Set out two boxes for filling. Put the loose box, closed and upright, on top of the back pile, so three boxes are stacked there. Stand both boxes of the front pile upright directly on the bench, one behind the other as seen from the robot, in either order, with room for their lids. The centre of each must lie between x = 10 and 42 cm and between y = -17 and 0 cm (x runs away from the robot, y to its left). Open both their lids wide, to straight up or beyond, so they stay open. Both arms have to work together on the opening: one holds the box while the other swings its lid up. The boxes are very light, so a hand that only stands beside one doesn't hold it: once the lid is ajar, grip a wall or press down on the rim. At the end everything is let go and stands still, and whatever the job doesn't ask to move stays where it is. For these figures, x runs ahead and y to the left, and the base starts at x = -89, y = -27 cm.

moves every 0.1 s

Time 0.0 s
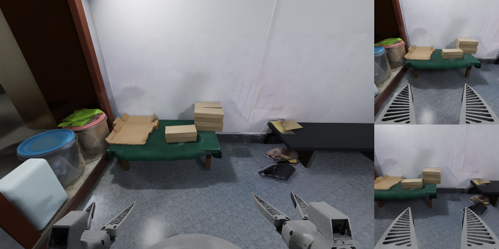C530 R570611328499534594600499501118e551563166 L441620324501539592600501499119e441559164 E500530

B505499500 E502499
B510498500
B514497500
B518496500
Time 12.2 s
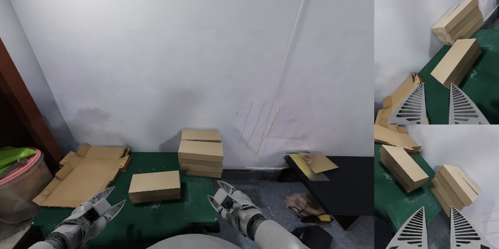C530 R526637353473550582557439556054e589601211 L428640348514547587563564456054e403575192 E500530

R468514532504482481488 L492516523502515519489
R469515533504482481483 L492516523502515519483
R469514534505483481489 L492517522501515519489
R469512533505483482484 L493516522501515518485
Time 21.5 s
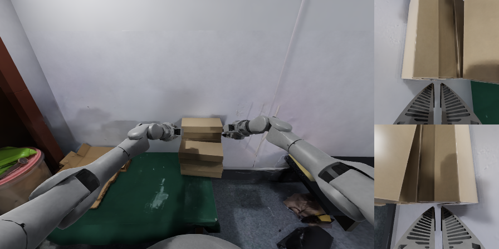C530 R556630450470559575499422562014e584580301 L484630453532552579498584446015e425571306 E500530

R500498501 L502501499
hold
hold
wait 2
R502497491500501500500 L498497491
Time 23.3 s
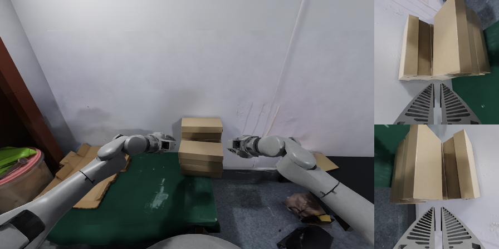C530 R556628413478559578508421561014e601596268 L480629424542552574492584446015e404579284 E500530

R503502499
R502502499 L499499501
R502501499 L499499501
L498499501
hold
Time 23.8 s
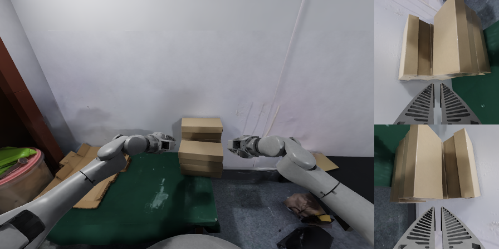C530 R557628413479559578508421561014e601596267 L480629424542552574492584446015e404579284 E500530

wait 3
R499507499 L500505499
R499514499 L501512498500499501500
R497530498 L502531495500497503500
R495541496 L503543494500495504500
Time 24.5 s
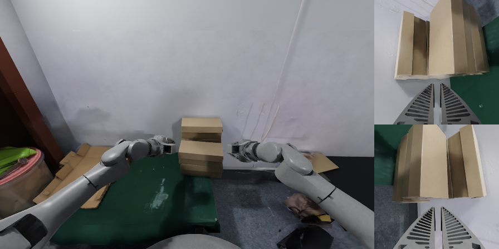C530 R556636412479559578508421561014e600598266 L480635423538552576491584447014e406582283 E500530

R494543498 L505544495499495503500
R494538501 L505539498499496502500
R493527504 L506530501
R492520505 L507524502
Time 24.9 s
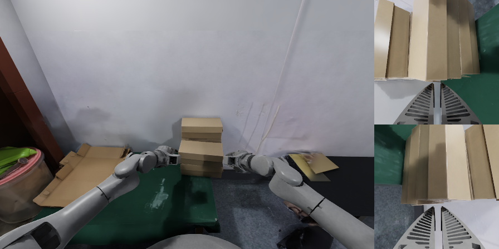C530 R554651412479559578508422562014e596601264 L482649423533554577492583445014e411587283 E500530

R491511505 L507515501
R491505505 L509509500
R491501504 L509504500
R491498504 L509502500
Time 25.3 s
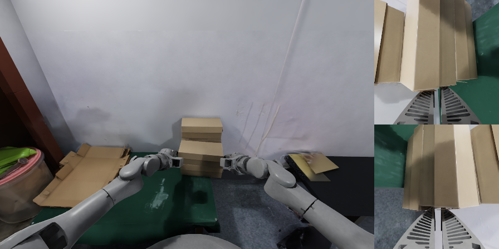C530 R551654413479559578507422562014e593602265 L485652423533554577492583445014e414588284 E500530

R493497503 L506500500
R495497503 L505501499
R495491502 L504494499
R496484501 L504488498
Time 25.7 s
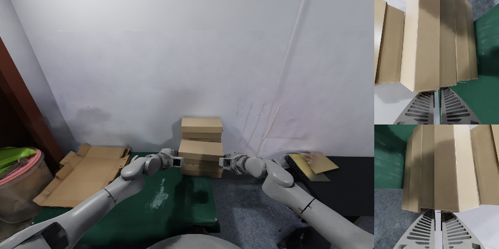C530 R551653413480560578508422562014e593602265 L485651423533554577492583445014e414588284 E500530

R493475496 L502478493
R491470491 L500473488
R493482492 L502485489
R495494497 L504497494
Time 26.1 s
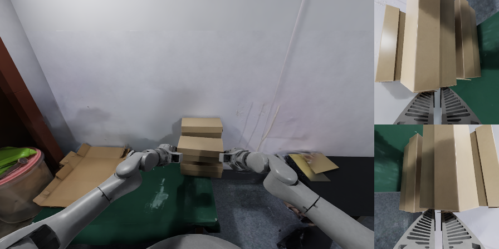C530 R550645411480559578508421561014e595601264 L484643420532554578492584446014e411587282 E500530

R496498499 L505502496
R496498499 L505501497
R496498500 L505501497
R496498500 L505501497
R496498500 L505501497
R496498500 L505501497
R496498500 L505500497
R496498500 L505500497
R496498500 L505501497
R496498500 L505501498
R496498500 L505501498
R488498501 L497501497
R480498502500498501500 L489501496500500500500
R463498505500496501500 L472502493500498499500
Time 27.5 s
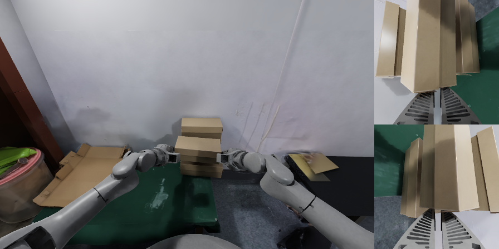C530 R544645411478559577507422562014e592602266 L479643420531553579493584446014e408586280 E500530

R451498507501495501500 L459503491500497499500
R442496509501494501500 L451506489500496500500
R440496510501494501500 L449507489499496501500
R439495510501494501500 L448507488499496501500
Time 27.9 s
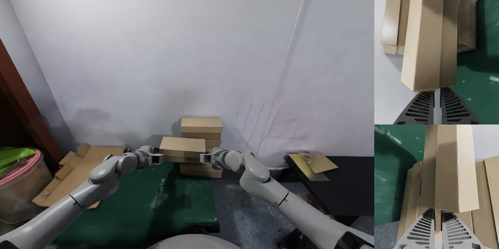C530 R522647413472559576502422562014e582603272 L456643418525553581498584446014e400584272 E500530

R439495510501493501500 L449506489500496500500
R439494510501493501500 L449508488499496500500
R437494510501493501500 L447508488499496500500
R438499509501494501500 L449514490499496500500
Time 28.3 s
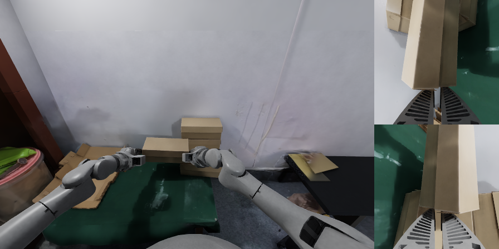C530 R500648416466560573497422563014e570602279 L433644415519552583503584446014e393580264 E500530

R441504508501495501500 L452520490499497501500
R448517506501496501500 L458531493
R452528504 L462541495499500500500
R457537500 L467547496
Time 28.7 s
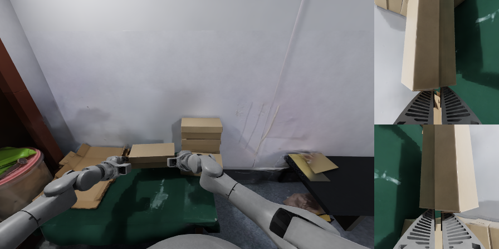C530 R481658418464559572495421562014e555600283 L415657413516553583503584446014e392579262 E500530

R461539500 L470546499
R474536500 L483541500
R485532499 L494535501
R492522500 L502523501
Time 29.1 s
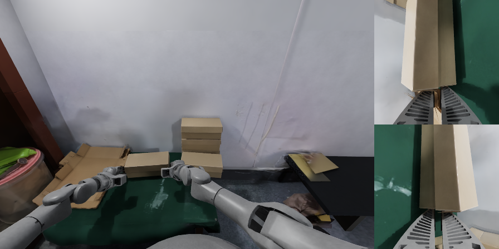C530 R474674418464559572495421562014e544597284 L408673412516553583504584446014e395581267 E500530

R494512500 L503514501
R496503501 L501507501
R499499501 L500503500
R505497501 L494501499
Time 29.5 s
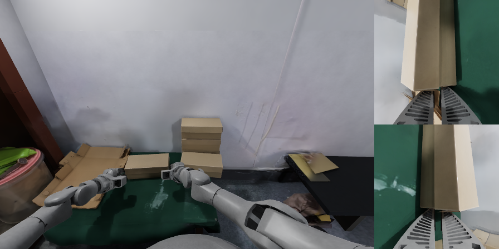C530 R474676418463559572494421561014e542596284 L407675413517553583504584446014e397582269 E500530

R511497501 L489501499
R508500500 L492501499
R502500500
hold
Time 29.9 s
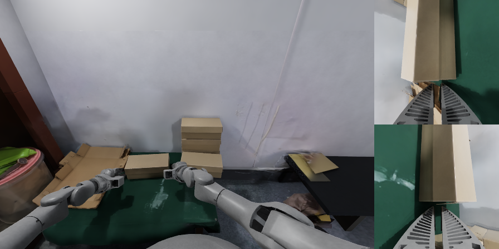C530 R477676418463559572495421561014e545597284 L405675413517553583504584446014e397581270 E500530

hold
hold
hold
hold
hold
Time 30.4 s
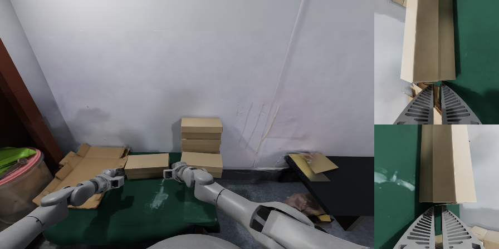C530 R476676418463559572495421562014e546597283 L405675412517553583504584446014e396581269 E500530

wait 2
R501496494 L501497493
R502493487 L501495486502500500500
R506488473500500499493 L502494468504499499509
R508482461500500499493 L503493453506499498509
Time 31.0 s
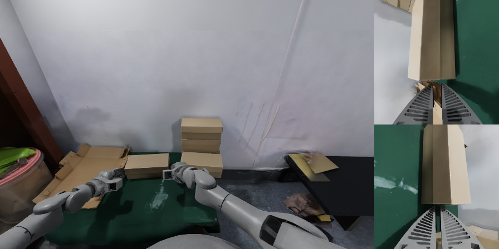C530 R476670411462559571495421562006e552602278 L405670406517548586504587451020e393581261 E500530

R505480459501499498500 L511496450506500499515
R502482461502498497500 L517498454507501500511
R494481474505497496495 L529495473510501501518
R488482485507495495495 L537496488512501502514
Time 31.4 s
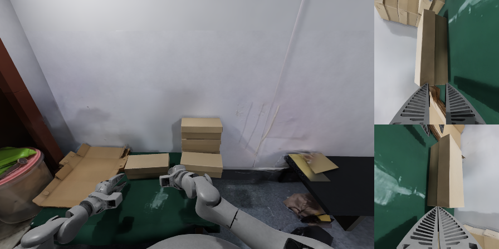C530 R474661398461557572489419558000e560607270 L414666393518535592502593464040e392583247 E500530

R484482494508494495500 L544492501513501502520
R483481498509493494500 L545490508513501502515
R483481501508494495500 L538488511512500502515
R485484501507495496500 L528490510510499502510
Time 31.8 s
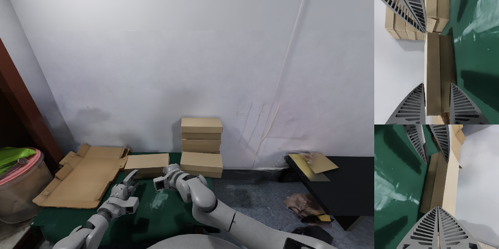C530 R468656396459552574479415548000e561607270 L431662395519519596497598481062e399592248 E500530

R490488501505497497500 L517493507507499501508
R493491501503498498500 L510496506504499500500
R496494501 L503498503
R497496501 L500499502
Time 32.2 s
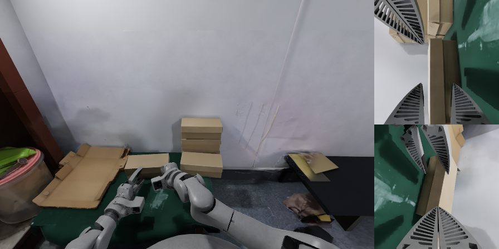C530 R466654397458551575476414545000e561606271 L436661397519515597497599486067e402595249 E500530

R498497500 L498499501
R498497500
R499497500
R499498500
hold
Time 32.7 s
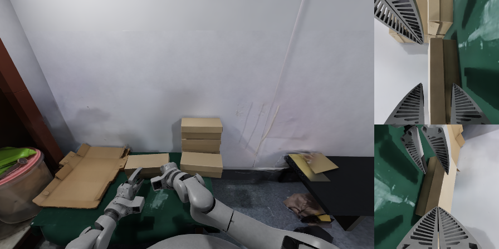C530 R466653396458551575476414545000e561606271 L435661397518515597497599486067e403595250 E500530

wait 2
L500499502
L499499505
L498500512
L499501516
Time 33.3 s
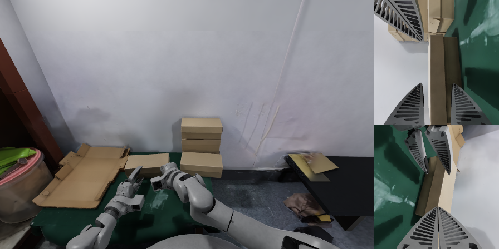C530 R466653396458551575475414544000e561606271 L434661400518514597497599486067e403595252 E500530

L501499518
L501498518
L501493511
L502488504
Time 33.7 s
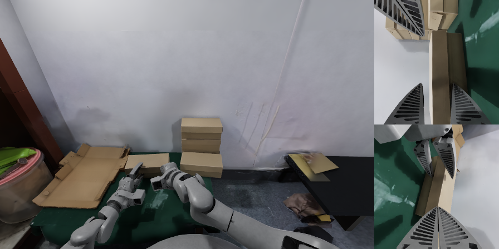C530 R466653397458551575475414544000e561606271 L434659405518514597497599486067e404594255 E500530

R500499501 L502480500
L500478496
R499499504 L500473497
R499500508 L500471498
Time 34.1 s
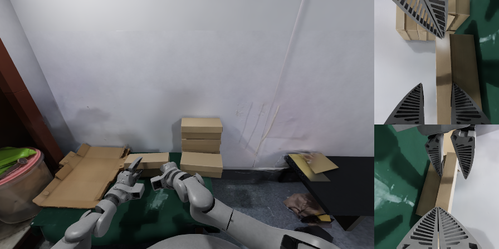C530 R465653398458551575475414544000e560606272 L434648405518514597496599486067e400592252 E500530

R499499515 L500470502
R499499520 L500472504
R498499523 L500476506
R497500525 L500481506
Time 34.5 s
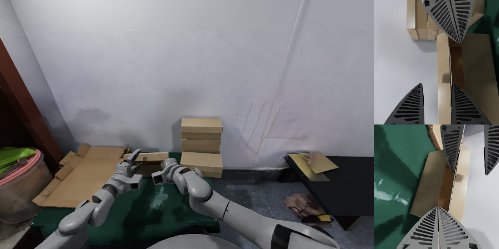C530 R465653405458551575475414544000e557604276 L434638407518514597496599486067e397589250 E500530

R497501524 L500490503
R498502521 L500496501
R498505513
R499508507
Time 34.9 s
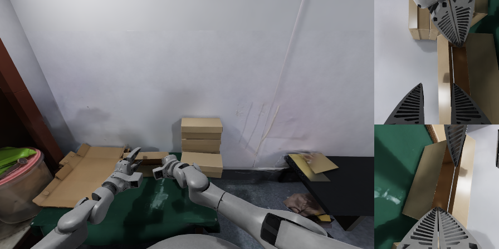C530 R464655412458550576474414543000e552601280 L434636408518515597496599486067e396589250 E500530

R499508502 L500506497
R500506499 L500514494
R500504498 L501518493
R500505498 L503517493
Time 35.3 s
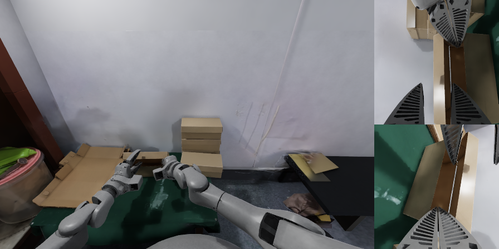C530 R464657413458550576475413543000e552601280 L434639407518514597497599486067e397589250 E500530

R500505497 L503510495
R500504497 L502506497
R500504497 L502504498
R500504497 L502504498
R500504497 L503503498
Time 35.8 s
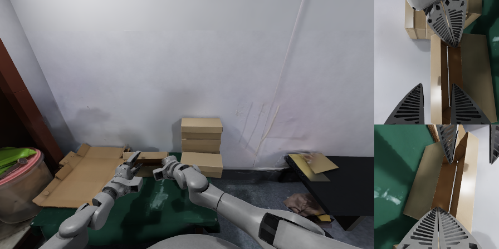C530 R464657413458550576475413543000e551601280 L434641406518514597497599486067e397590250 E500530

R500504497 L503503498
R500503497 L502502498
R500503498 L501502499
R500503498
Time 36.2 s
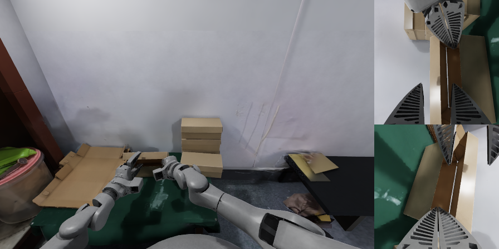C530 R464657413458550576475413543000e551601280 L434642406518514597497599486067e398590249 E500530

R500503498
R500503498
R501503498
R501503499
R501503499
R501503499
R501503499
R501503499
R501503499 L498498505500501500500
R501503499 L497497510500503500500
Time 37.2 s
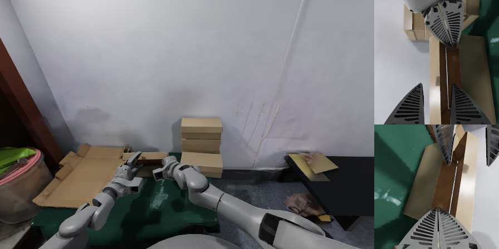C530 R464657413458550576475413543000e551601280 L434642407520515597496599486067e397589250 E500530

R501503499 L496485516
R501503499 L496473519
R501503499 L497467524
R501503499 L498467527
